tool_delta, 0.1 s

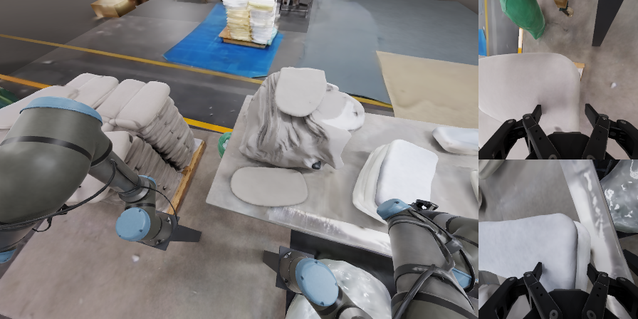R 694 666 110, 24 92 32, -54 40 -74, 88. L -807 721 210, 2 92 40, -6 40 -92, 88. Camera 848, 0 86 50, 100 0 0

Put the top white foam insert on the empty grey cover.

R499526492499500500500 L500510497499500500500
